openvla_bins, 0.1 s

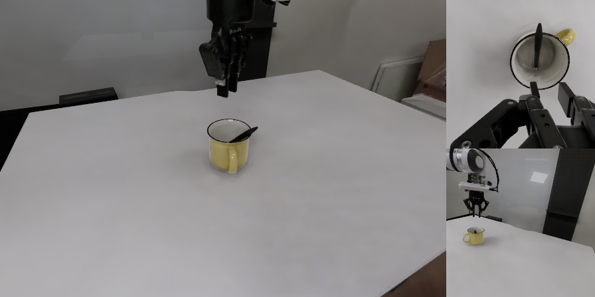R 8 -116 422, -2 80 61, -53 50 -68, 29. Camera 341, 2 -80 -61

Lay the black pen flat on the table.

132 139 133 128 125 126 82
